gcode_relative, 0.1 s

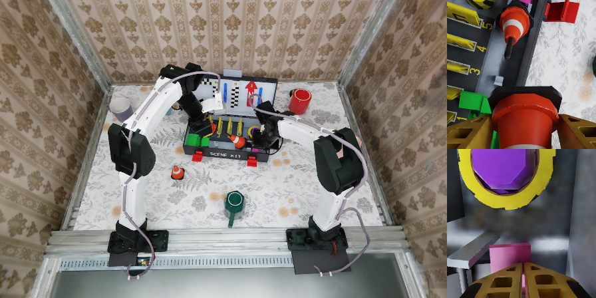R 349 -134 48, 21 16 -96, -12 -98 -19, 0. L 348 62 183, -12 -43 -90, -97 -15 21, 45. Camera -159 8 901, 51 0 -86, -1 -100 -1

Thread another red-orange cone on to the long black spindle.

T1 G91 G1 X0.0 Y-0.6 Z0.0 A0.0 B0.0 C0.0 S0.5
T2 G91 G1 X2.9 Y-1.7 Z-0.2 A-0.7 B-0.3 C-0.5 S34.6
